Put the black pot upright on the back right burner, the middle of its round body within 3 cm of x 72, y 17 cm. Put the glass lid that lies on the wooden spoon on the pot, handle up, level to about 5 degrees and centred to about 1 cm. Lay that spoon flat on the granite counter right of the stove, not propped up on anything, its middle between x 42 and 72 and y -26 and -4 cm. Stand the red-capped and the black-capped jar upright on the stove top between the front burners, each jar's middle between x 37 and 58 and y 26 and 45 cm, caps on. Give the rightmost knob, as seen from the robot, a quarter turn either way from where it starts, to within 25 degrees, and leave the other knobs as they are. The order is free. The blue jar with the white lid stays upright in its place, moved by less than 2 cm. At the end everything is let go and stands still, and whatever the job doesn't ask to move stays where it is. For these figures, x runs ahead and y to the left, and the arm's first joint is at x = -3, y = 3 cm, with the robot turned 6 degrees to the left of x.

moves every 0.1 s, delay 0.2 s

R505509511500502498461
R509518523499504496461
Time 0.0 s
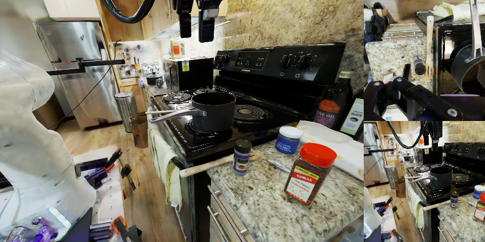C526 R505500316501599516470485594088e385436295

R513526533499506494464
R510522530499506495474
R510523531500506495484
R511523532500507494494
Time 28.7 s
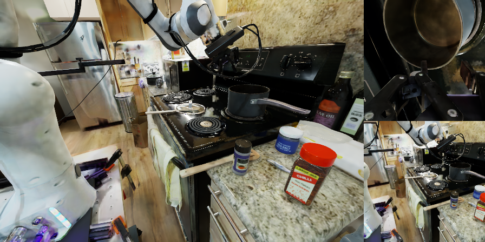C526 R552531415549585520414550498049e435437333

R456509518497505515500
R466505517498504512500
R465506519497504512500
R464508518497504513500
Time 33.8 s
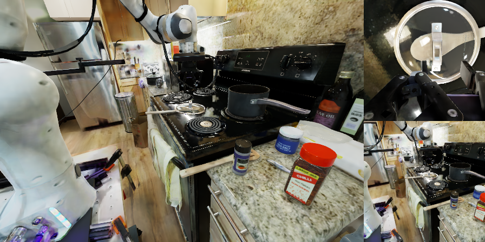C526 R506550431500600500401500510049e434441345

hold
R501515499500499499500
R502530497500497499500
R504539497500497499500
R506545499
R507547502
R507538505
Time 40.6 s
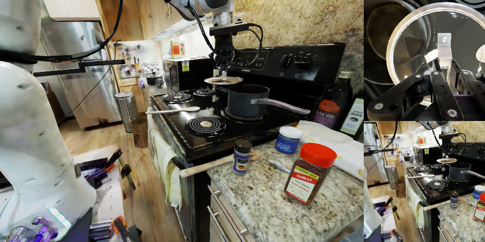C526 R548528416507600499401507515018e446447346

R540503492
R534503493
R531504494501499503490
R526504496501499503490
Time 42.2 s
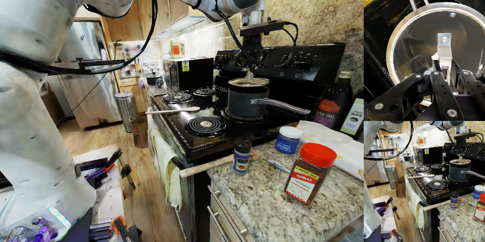C526 R574531408510600498402510518018e462462350

R499500501502498504490
R499500500502498504490
R500501500501498503490
hold
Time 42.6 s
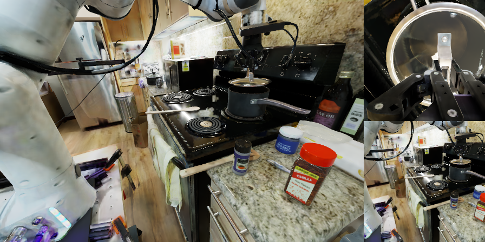C526 R573531409509600499402509517018e463462350

hold
R499501502
R498500502
R498499501
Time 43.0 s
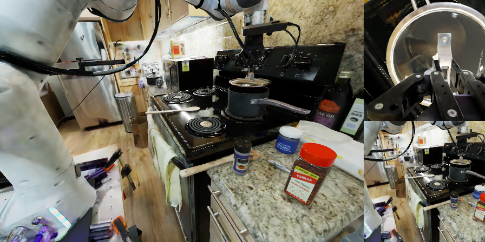C526 R574531408507600500402507516018e464464350

hold
hold
hold
hold
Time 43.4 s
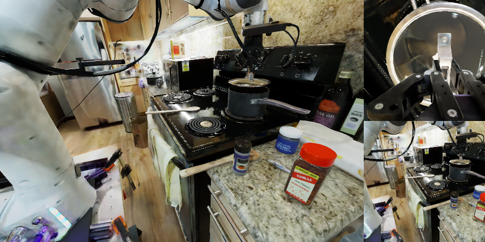C526 R574531409507600500401507516018e464464350

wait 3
R499506500
R499512500
R499516501
R500518501
R502516501
R504515501
R505514501
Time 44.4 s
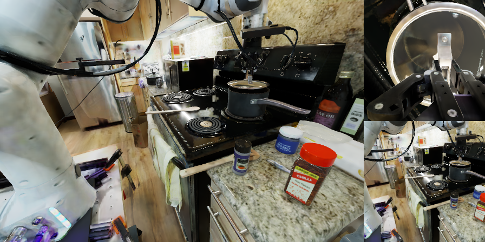C526 R573534409505600499401505515018e464464350

R504513501
R504513502
R504513502
R504511502
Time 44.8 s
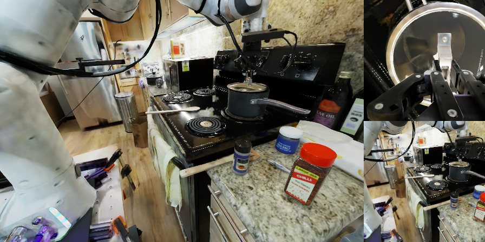C526 R573536409505600499401505516018e464464351

R504509501
R504508501
R503508501
R503508501
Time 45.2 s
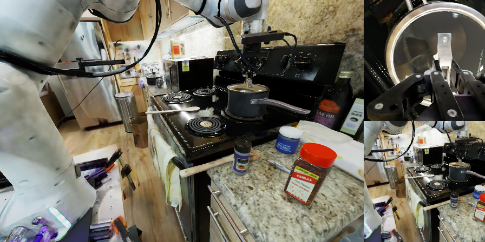C526 R573537409505600499401505516018e465464351

R503508501
R502508501
R500506500
R499503500
R499503500
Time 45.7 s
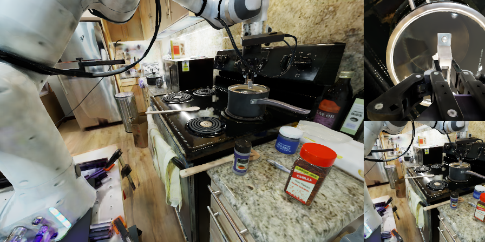C526 R574539409506600500401506516018e464464351

R499503500500500499522
R499503500500500500522
R499503500500500500521
R498501499499500500512
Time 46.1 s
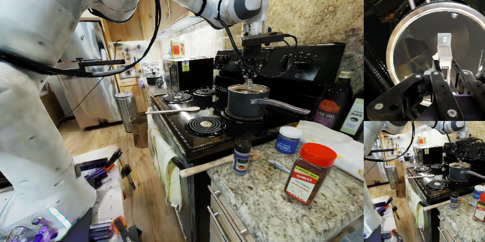C526 R574539409507600500401507516023e464464351

R500497499
R500496498
R501496498
R501496498
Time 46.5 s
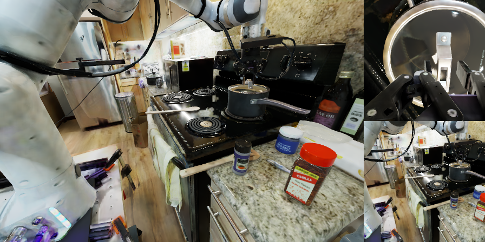C526 R573541410507600500401507515040e464464351

R501497498
R500498498
R500499498
hold
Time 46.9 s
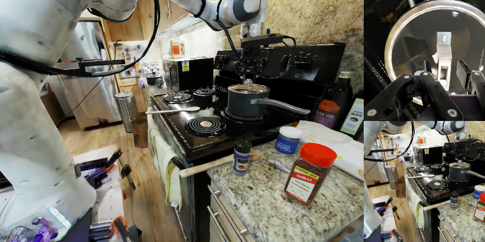C526 R574540410507600500401507516040e464464351

R497481491500502501500
R495461484500504501500
R492462471500506502500
R489469462501508502500
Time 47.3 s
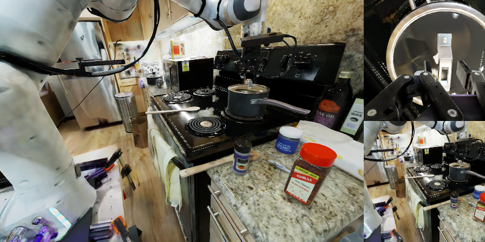C526 R574538408508600500402508517040e463463350

R486484455501509502500
R486497465501507502500
R484504464501507502540
R484507464501508501540
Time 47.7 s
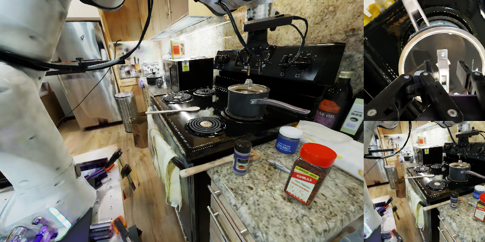C526 R573528398507600499403507524040e460457346

R484507458501509500540
R487505468502507500536
R487504466502507500526
R487504464502508500517
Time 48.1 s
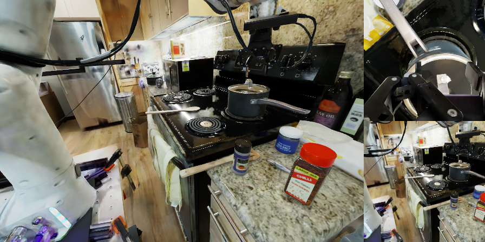C526 R570529387505600498406505532067e456451341

R488506458502509499508
R490505468502507499500
R491506466503508499500
R493506465502508499500
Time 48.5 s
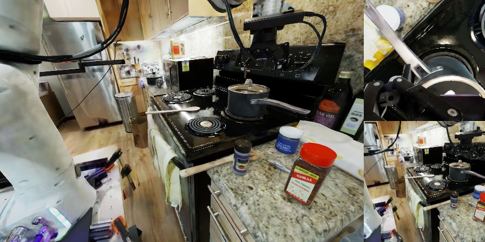C526 R567530375504600497409504540089e453446336

R494507459502510499500
R496505468502507499500
R497505467502508499500
R498506465502508499500
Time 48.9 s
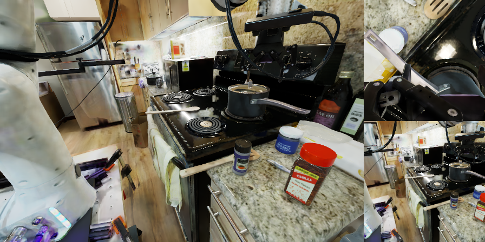C526 R566532364503600498412503548089e450443332

R498507460502510499500
R499506469502507499500
R500506468502508499500
R501506467502508498500
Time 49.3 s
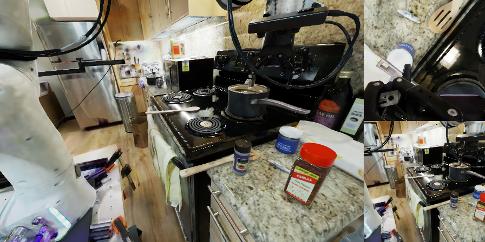C526 R565534352501600498417502556089e449441329

R502508462502510498500
R502506471502507498500
R503506469502508499500
R504507468502509499500
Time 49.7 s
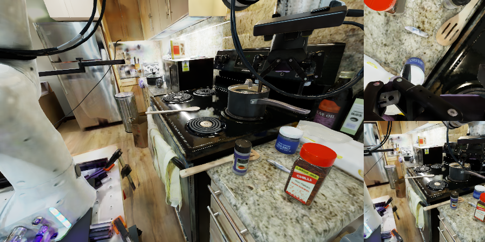C526 R565536341501600498422502563089e449441326

R505508462502510499500
R505507472502508498500
R507508470503508498500
R508509470503509498500
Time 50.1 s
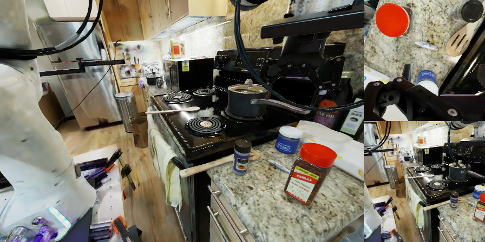C526 R565538329500600497428502569089e449440323

R509510467503510499500
R510509472503508499500
R511510476502507498500
R511510481502506498500
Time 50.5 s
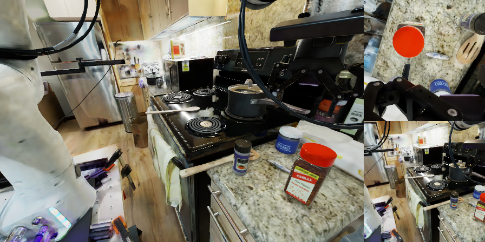C526 R565539319499600498434501575089e450440321

R512510484502505498500
R511509485502505498500
R512508487502504498500
R512506490501504498500
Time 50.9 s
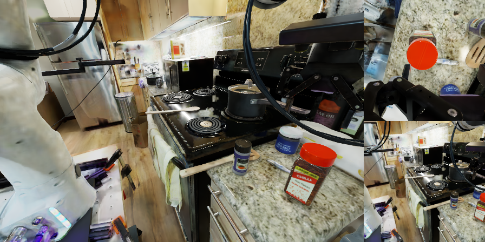C526 R566541311499600498439501579089e451441320

R512506492501503498500
R512505493501503498500
R512505493502503498500
R513505492502503498500
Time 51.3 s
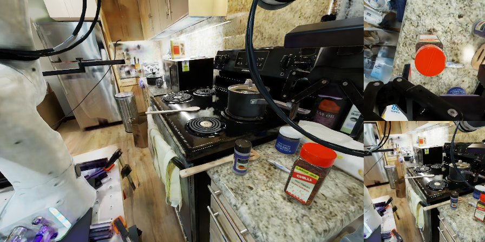C526 R566542307499600498441500581089e452441319

R513504495501502498500
R513503497
R513503500
R513502501
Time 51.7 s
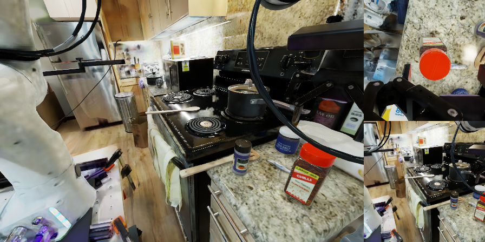C526 R566543305498600499443500582089e453442319

R513502501
R511502501
R508502500
R505501500
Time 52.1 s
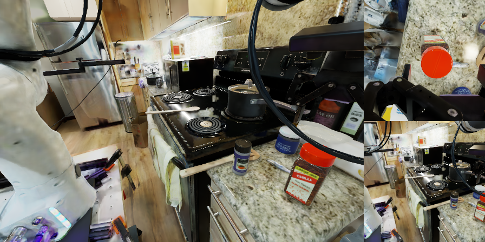C526 R567543305499600499444500583089e453442319

hold
hold
hold
R498499501
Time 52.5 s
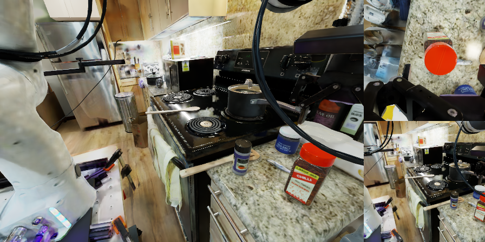C526 R569544305500600499444501583089e455443320

R498499501
R498499501
R498499501
R498499501
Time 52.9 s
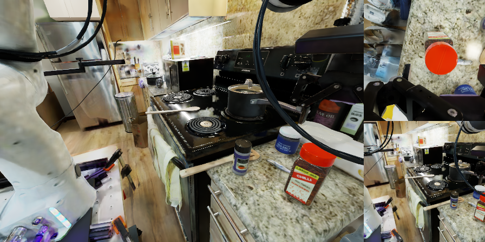C526 R570544305500600499444501583089e455443320

R498499501
R498499501
R498499501
R498499501
R498499501
R498499501
R498499501
R498499501
R497500500
R497500500
R497501500
R497501500
R498501500
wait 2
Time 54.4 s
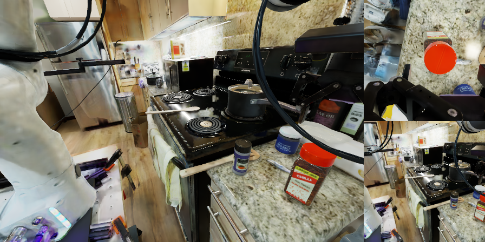C526 R569544305500600499444501583089e455443320

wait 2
R501515500500499500500
R501530501
R503531500500498500500
R507541499500497499500
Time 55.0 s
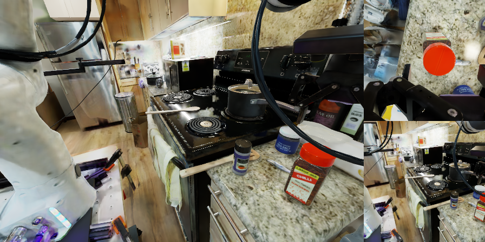C526 R568545306499600500444500583089e455443320

R511546498499496498500
R512540497499497498500
R512538496498497498500
R512534496499497498500
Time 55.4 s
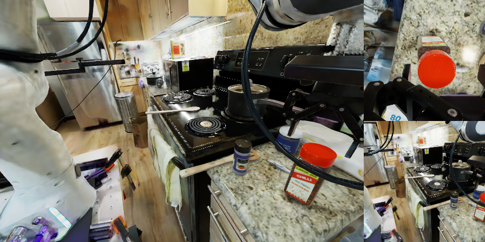C526 R567554307498600501442498581089e457444320

R512527497499498498500
R511522496
R510516496
R510511496
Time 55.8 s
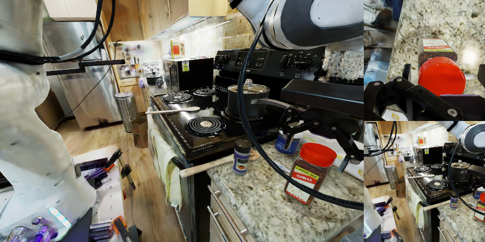C526 R568563307498600501440498580089e461447322

R510508497499499497500
R510507497499499497500
R509507497499499497460
R507507497499500498460
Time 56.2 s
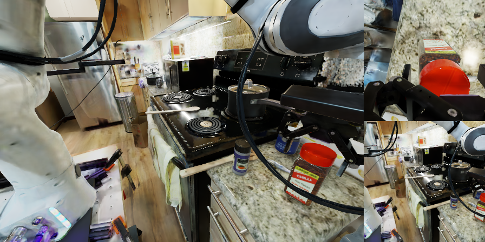C526 R568565307498600501440498580089e462448322

R505505497499500499460
R503503498499500500460
R502500499500500500460
R502499499500500500460
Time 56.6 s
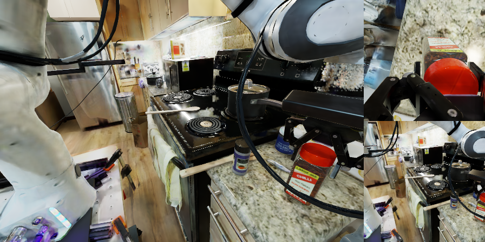C526 R570566306500600500440500580062e463449322

R502499499500500500460
R502499500500500500460
R502499500
R502499500
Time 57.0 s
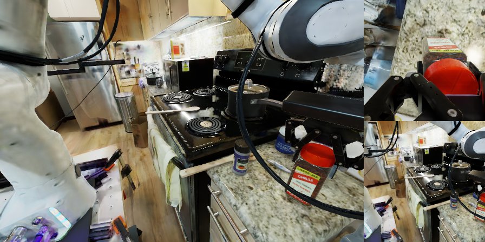C526 R570567306500600500440500580059e463449322

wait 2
R500486500
R500474500
R499462500
R495453500
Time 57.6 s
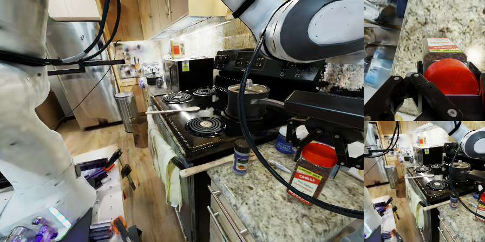C526 R571566306501600500439500580058e463449322

R492460499
R489471499
R488483498
R488491498498501503490
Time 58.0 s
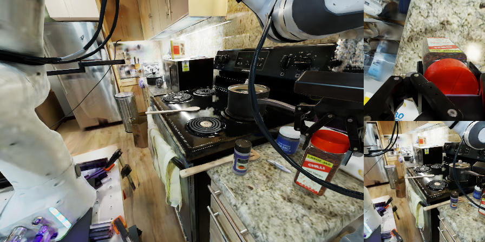C526 R573557306502600501439500579058e461448321

R488494498498501503490
R489494498498501502490
R491493499
R493494501
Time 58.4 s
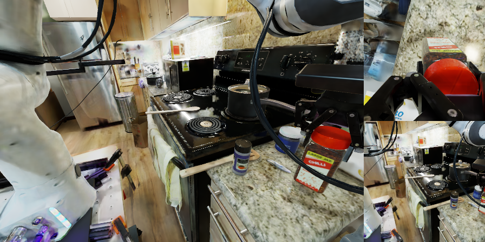C526 R572555306501600501439500579058e460447321

R494496502
R495498502
R497501501
R498502500
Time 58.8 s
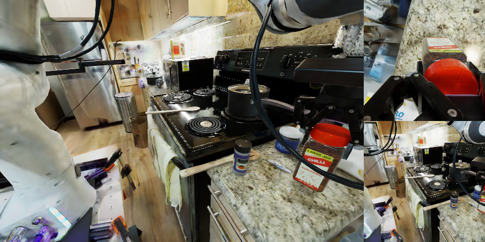C526 R571554306500600500439500579058e459446321

R500502499
R502501499
R503500499
R503500500
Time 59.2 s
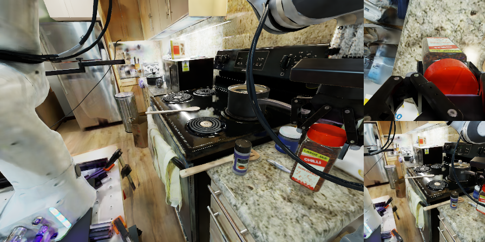C526 R569554306499600500440500580058e458445321

R503500500
R503500500
R503500500
R503500500
R502500500
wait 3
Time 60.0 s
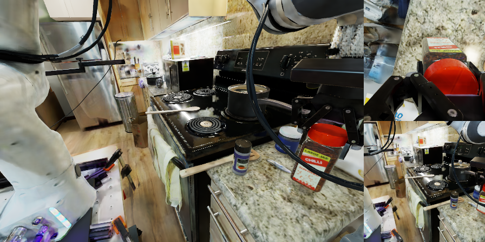C526 R570554306500600500440500580058e458445321

R496498514
R491494528
R487491540
R486492536
R483491537
R481491537
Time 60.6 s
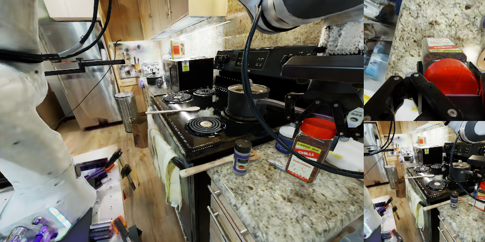C526 R569553313500600499439501579058e457444322

R479490540
R481492534
R480491536
R480491537
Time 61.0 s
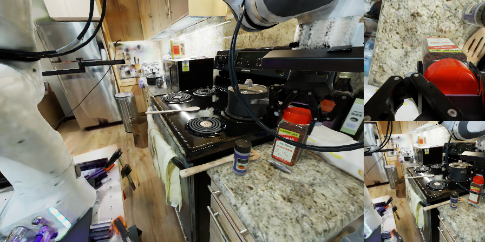C526 R566550324501600499439501579058e453442324

R479490541
R482492535
R481492536
R480492536
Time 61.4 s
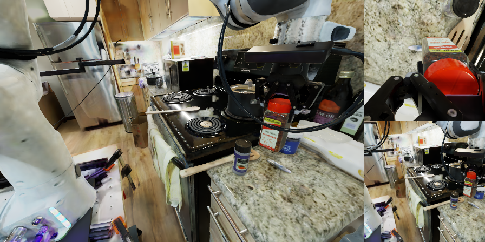C526 R562548335501600499439501579058e449440324

R478491540
R480492533
R479492534
R478492535
